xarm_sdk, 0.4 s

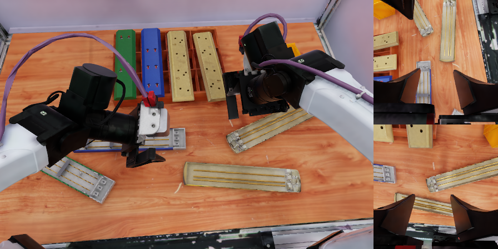R 334 -161 145, 45 8 -89, 18 -98 0, 77. L 243 39 165, 7 -86 -51, -99 0 -13, 73. Camera 7 -1 697, 46 -2 -89, -1 -100 2
right.set_servo_cartesian([334.4, -161.3, 145.2, -179.8, -27.1, 10.0])
right.set_gripper_position(743)
left.set_servo_cartesian([242.8, 39.0, 165.3, -165.5, -58.0, -102.5])
left.set_gripper_position(706)

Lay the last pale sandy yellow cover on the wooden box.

right.set_servo_cartesian([338.6, -154.5, 155.1, -180.3, -30.9, 12.2])
right.set_gripper_position(747)
left.set_servo_cartesian([243.0, 39.0, 165.3, -165.5, -58.0, -102.5])
left.set_gripper_position(712)
